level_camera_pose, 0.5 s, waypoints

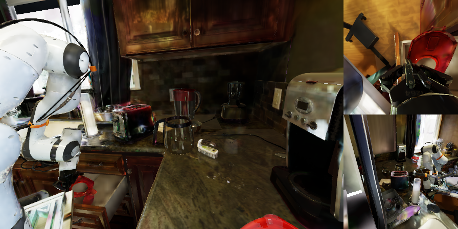R -588 551 591, -25 96 -14, 22 20 96, 5. Camera 733, -2 27 96, 100 6 0
R353638398475596486522520596005

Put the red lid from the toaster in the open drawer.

R361646398475595482522524595000
